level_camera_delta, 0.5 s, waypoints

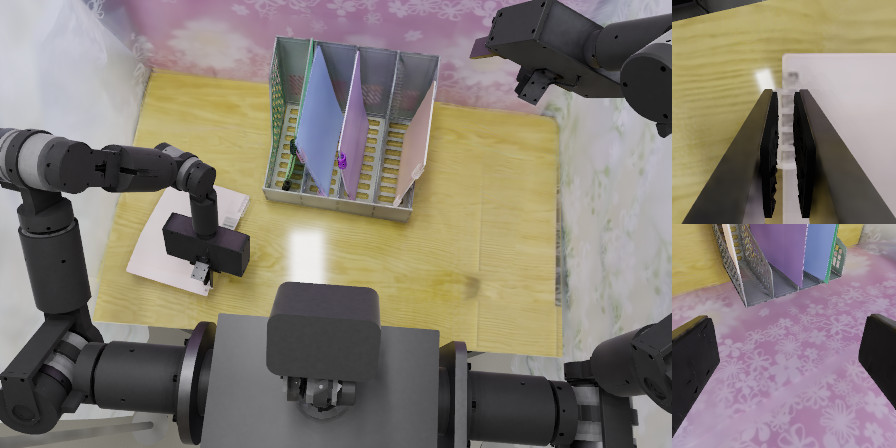R 217 632 415, -33 83 46, -89 -44 15, 69. L -254 1169 245, -12 93 -36, -96 -1 30, 6. Camera 1239, 1 95 30, 100 -1 0

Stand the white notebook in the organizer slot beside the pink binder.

R500500500500500500499 L502487510502499499494
